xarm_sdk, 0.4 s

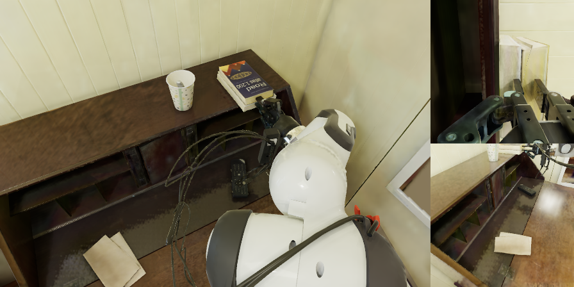R 687 -430 286, 100 4 -1, 1 0 100, 20. Camera 148 -2 897, 57 -28 -77, -44 -90 0
arm.set_servo_cartesian([687.5, -429.8, 285.8, 90.6, 0.0, 92.3])
arm.set_gripper_position(193)

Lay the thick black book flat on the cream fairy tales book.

arm.set_servo_cartesian([705.5, -436.9, 276.2, 92.0, -0.1, 91.6])
arm.set_gripper_position(192)
